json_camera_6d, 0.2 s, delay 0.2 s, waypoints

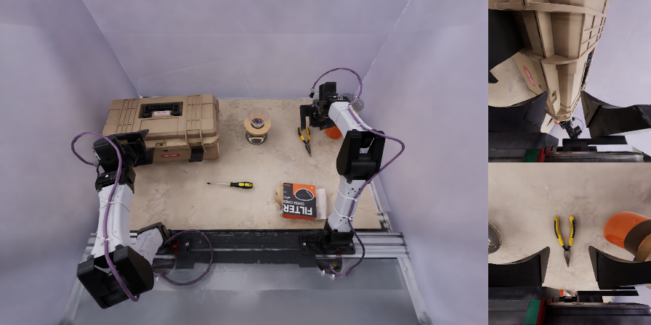R 311 -163 975, -3 2 100, 100 -5 3, 85. L -353 -78 769, -15 -52 84, -7 -84 -53, 70. Camera 854, 1 -48 -88
{"right": {"position": [0.311, -0.163, 0.975], "rotation": [-0.054, -0.998, 0.015, 0.998, -0.054, 0.030], "gripper": 0.085}, "left": {"position": [-0.353, -0.078, 0.769], "rotation": [-0.986, 0.138, -0.093, -0.068, -0.845, -0.531], "gripper": 0.070}}

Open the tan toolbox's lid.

{"right": {"position": [0.303, -0.168, 0.991], "rotation": [-0.087, -0.996, -0.014, 0.995, -0.087, 0.054], "gripper": 0.086}, "left": {"position": [-0.353, -0.102, 0.744], "rotation": [-0.987, 0.130, -0.092, -0.049, -0.795, -0.605], "gripper": 0.070}}
